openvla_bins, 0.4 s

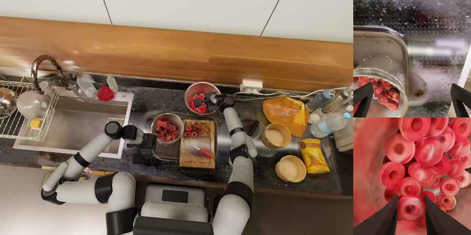R 180 -69 1206, -20 24 95, -17 -96 21, 30. L -161 132 1012, 1 36 93, -100 -6 4, 89. Camera 1173, 1 -39 -92

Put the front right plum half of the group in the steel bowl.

127 127 128 129 128 128 129 128 128 128 128 128 128 253
